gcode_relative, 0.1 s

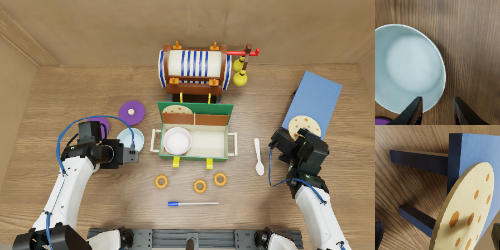R 346 -387 126, 67 -38 -64, 56 -31 77, 92. L 304 273 96, 21 -16 -96, -98 0 -22, 27. Camera 148 -5 869, 33 3 -94, 0 -100 -3

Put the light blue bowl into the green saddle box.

T1 G91 G1 X-1.8 Y1.8 Z-2.7 A-0.6 B-1.0 C0.4 S80.5
T2 G91 G1 X-2.8 Y-3.2 Z-10.6 A-0.3 B1.0 C-0.1 S26.8
